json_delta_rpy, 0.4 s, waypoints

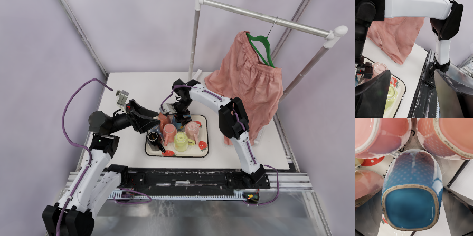R 326 30 65, -26 42 -87, 89 45 -5, 79. L 195 118 320, 35 -93 11, -82 -25 51, 60. Camera -112 16 856, 49 3 -87, 1 -100 -3

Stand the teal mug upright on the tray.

{"right": {"position": {"x": 0.9, "y": 2.7, "z": 10.9}, "rotation": {"roll": 1.5, "pitch": -0.5, "yaw": 0.0}, "grip": 0.96}, "left": {"position": {"x": 0.0, "y": 0.0, "z": 0.1}}}
